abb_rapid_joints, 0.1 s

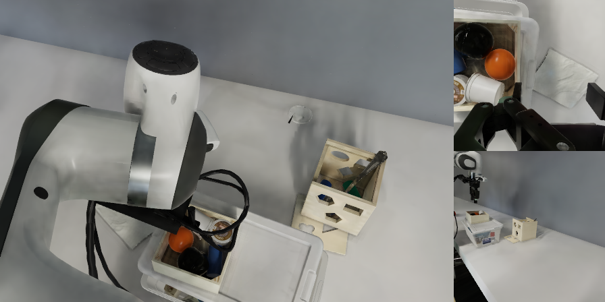R joints 10 -21 11 -130 17 109 15, 393 218 261, -8 20 -98, 1 98 20, 71. Camera 146 -2 869, 53 16 -83, 28 -96 -1
MoveAbsJ [9.7,-21.4,11.4,-130.4,17.4,109.3,15.4], vmax, fine, tool0;
g_MoveTo 71.5;

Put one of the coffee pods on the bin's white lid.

MoveAbsJ [5.8,-28.8,6.8,-136.2,17.3,111.5,15.3], vmax, fine, tool0;
g_MoveTo 71.6;
